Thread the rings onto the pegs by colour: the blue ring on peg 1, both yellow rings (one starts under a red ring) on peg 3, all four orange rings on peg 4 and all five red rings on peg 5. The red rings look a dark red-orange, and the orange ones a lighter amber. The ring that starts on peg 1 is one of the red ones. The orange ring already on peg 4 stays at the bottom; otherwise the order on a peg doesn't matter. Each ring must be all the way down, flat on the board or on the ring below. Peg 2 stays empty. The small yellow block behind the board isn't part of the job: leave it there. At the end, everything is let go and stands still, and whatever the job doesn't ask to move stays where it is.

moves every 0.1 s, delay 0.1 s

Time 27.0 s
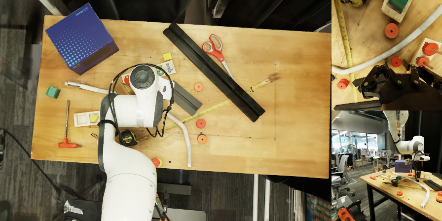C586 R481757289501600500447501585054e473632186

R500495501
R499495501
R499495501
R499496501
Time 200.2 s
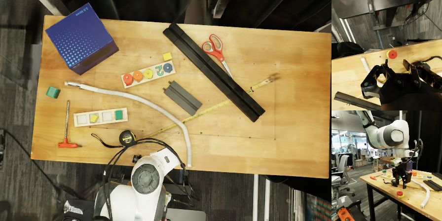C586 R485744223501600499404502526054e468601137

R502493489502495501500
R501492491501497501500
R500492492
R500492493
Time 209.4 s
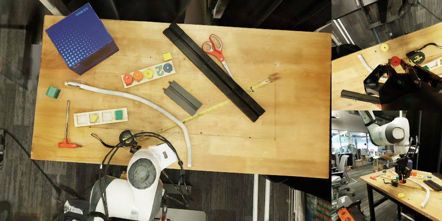C586 R481739233500600504409499542036e468602139

R483499551496518500490
R483501553495519500490
R483502553495519500490
R483503553495519500490
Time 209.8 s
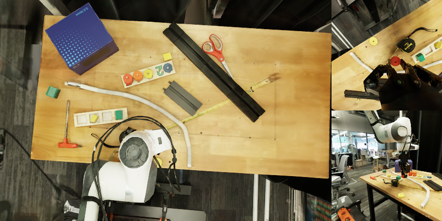C586 R477736244499600504416497555036e468603145

R483504554496518499490
R484504554496519499490
R484505553496518499490
R485506553495519499490
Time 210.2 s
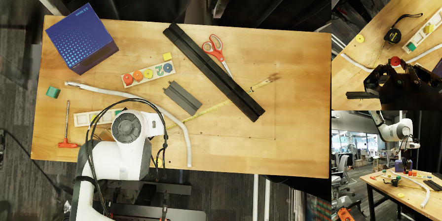C586 R472733260498600504429496570036e468607156

R485507553495519498490
R486507554495519498490
R486509554496518498490
R487511555496519498490
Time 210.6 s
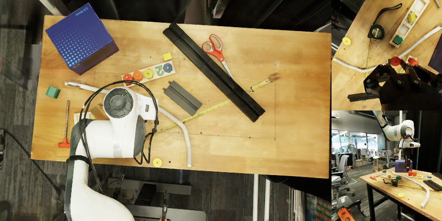C586 R466732274498600503442496581036e467613165

R488512554496519497490
R493513540496514497490
R493514536496513497490
R495515532496513497490
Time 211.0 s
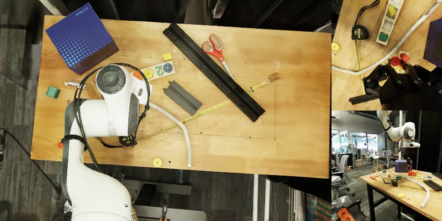C586 R462732287497600503455496589036e465619174

R495514531496513497490
R495513529496512497490
R495513525496511498490
R497513518496509498490
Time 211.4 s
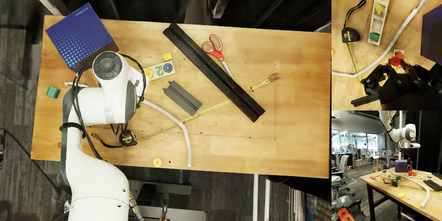C586 R461733294498600503464497593036e464625180

R498513515497506498490
R498513512497504498490
R497513511497504498490
R497514511496503498490
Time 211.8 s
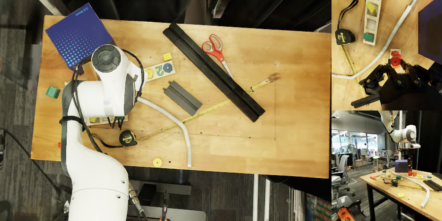C586 R460734298498600503467497594036e464628183

R497514511496503498490
R498514510497503498490
R498513508497503498490
R499512505497503498490
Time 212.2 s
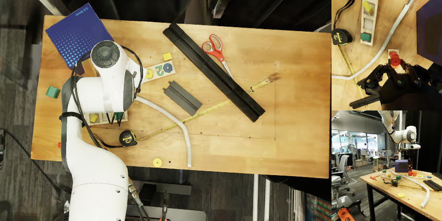C586 R459735301498600503467497594036e464631185

R500510503497503498490
R500510501496503498490
R500509500496503498490
R500509500497503498490
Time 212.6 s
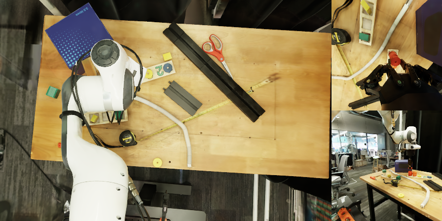C586 R459736302498600502468497595036e463632186

R500509502498502498490
R501507502498502498490
R502503501
R502500501
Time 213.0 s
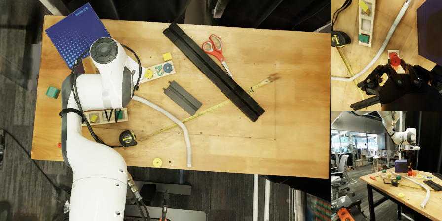C586 R458739302499600500470500595036e463634187

R502498500
R501498499
R501499499
R500499498
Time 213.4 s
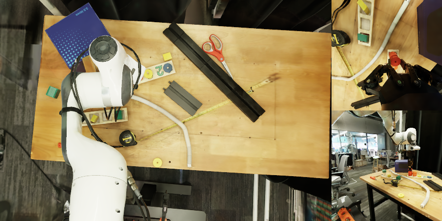C586 R459739302500600499470500596036e463635188

R500499498
R500499498
R500499498
R500499498
R500499498
R500499498
R500499498
R500499498
R500499498
R500499498
R500499498
R500500499
R501500499
R501501500
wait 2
R501502500
R501502500
R501502500
R501502500
R501502500
R500502500
R500502501
R499502501
R499502501
R499502502
R499502502
R499502502
R499503502
R499503502
R499503502
R499503503
R499503503
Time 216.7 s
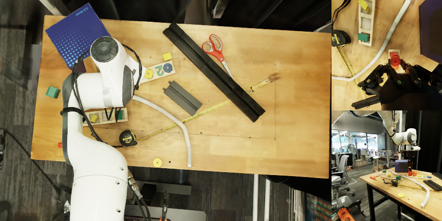C586 R459739301500600499471501596036e463635188

R499503503
R499503502
R499503501
R499502501
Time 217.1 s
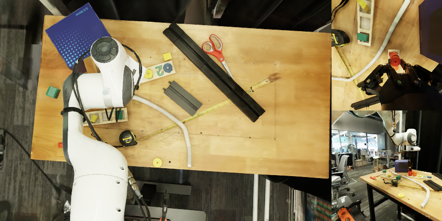C586 R459740302500600499471501596036e463635188

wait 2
R500501501
R500501501
R500502500
hold
R500502500
hold
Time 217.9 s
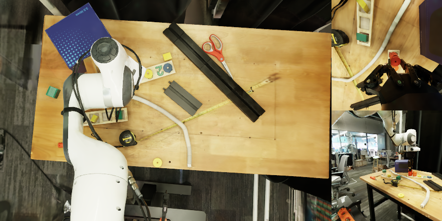C586 R459741302500600499470501595036e463636189

R500501501
hold
R500501501
hold
R500502501
R500502500
R500504500
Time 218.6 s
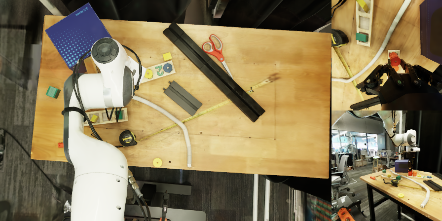C586 R459742302500600499470501595036e463636189

R500505500
R501504500
R501503500
R501503500
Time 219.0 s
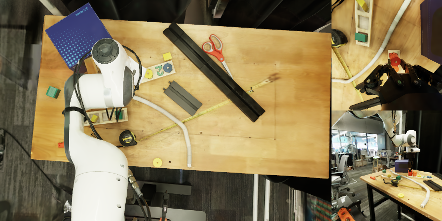C586 R459743302500600499470501595036e463637189

R501504500
R501504500
R501504500
R501504500
R501504500
R501504500
R501504500
R501504500
R501504500
R501502500501500500518
R501500500501500500518
R501490499500500500518
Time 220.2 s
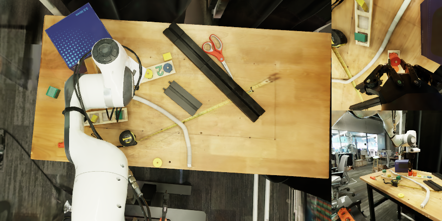C586 R459743302500600500470500595039e463637189

R501479498500500500512
R506473485500494500500
R510469471500488500500
R512471463499486500500
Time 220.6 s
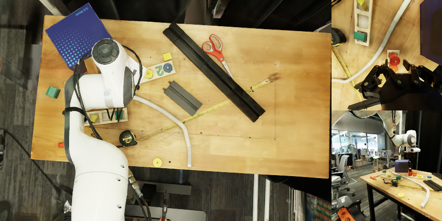C586 R459742302500600501467499595054e463635188

R514475452499485500500
R515480445499484500500
R515484442500484500500
R515486438500483499500
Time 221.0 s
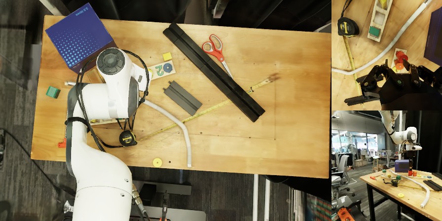C586 R464738294500600500453500588054e465627182

R515487437500483499500
R515488437500483499500
R515489438500483500500
R516490438500483500500
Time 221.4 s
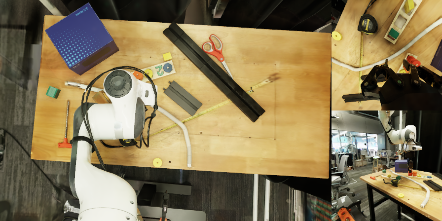C586 R468738281500600500441500580054e467619174

R516490440500483500500
R516491441501483500500
R515492441501483500500
R514492442501483500500
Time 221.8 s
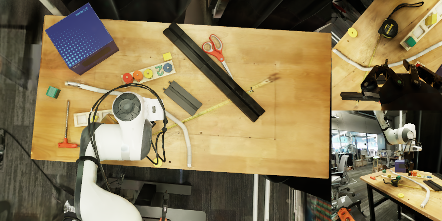C586 R473739265500600499426500567054e469612164

R514493442501483500500
R514493443501484500500
R514494445501484500500
R514494445501484500500
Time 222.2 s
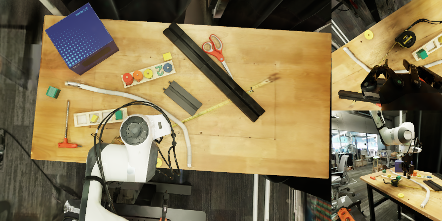C586 R478741251500600499415501553054e469607155

R514495445501484501500
R514495446502484501500
R513495450502485501500
R511495456502487501500
